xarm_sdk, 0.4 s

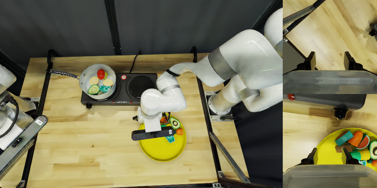R -92 -131 87, 0 0 -100, 8 -100 0, 55. L -171 308 285, 0 0 -100, 80 -60 0, 59. Camera -299 -82 886, 40 -2 -91, -4 -100 1
right.set_servo_cartesian([-92.3, -131.1, 86.9, 179.8, -0.1, 4.7])
right.set_gripper_position(525)
left.set_servo_cartesian([-171.1, 307.9, 285.2, 179.9, 0.0, 53.0])
left.set_gripper_position(563)

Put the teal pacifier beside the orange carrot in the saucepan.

right.set_servo_cartesian([-163.0, -216.4, 75.9, 179.7, -0.1, 4.8])
right.set_gripper_position(530)
left.set_servo_cartesian([-171.1, 307.8, 285.1, 179.8, 0.0, 53.1])
left.set_gripper_position(571)
